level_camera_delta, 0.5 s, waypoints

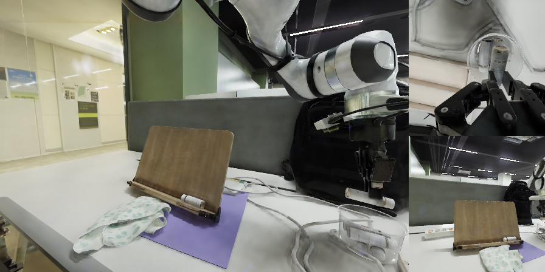R 384 166 356, 4 99 -14, 47 10 88, 20. Camera 303, 0 13 99, 100 -2 0

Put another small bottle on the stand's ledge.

R304505514510504493480
